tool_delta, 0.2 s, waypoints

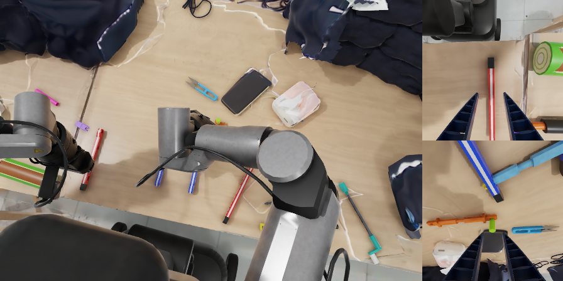R 5 838 243, 28 89 35, -79 1 61, 29. L -367 849 112, -4 98 -21, -98 0 22, 39. Camera 911, 0 98 22, 100 0 0

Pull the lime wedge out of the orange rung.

R499497501497496495501 L500500500500500500501
